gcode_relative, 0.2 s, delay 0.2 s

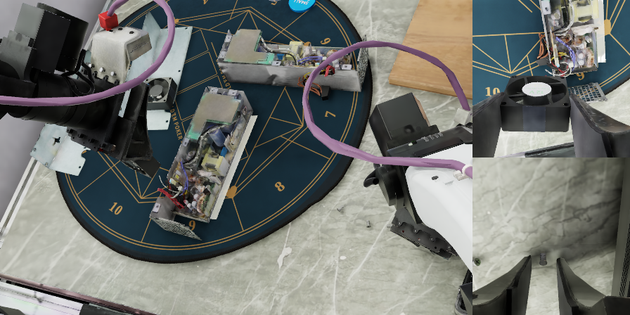R 242 -204 16, 23 -11 -97, -41 -91 1, 20. L 298 191 157, 38 -15 -91, -33 -94 1, 54. Camera 5 -206 701, 42 36 -83, 19 -93 -31

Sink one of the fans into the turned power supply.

T1 G91 G1 X0.0 Y0.0 Z0.0 A0.0 B0.0 C0.0 S19.7
T2 G91 G1 X-7.9 Y-12.5 Z-11.3 A0.1 B0.1 C1.6 S41.5
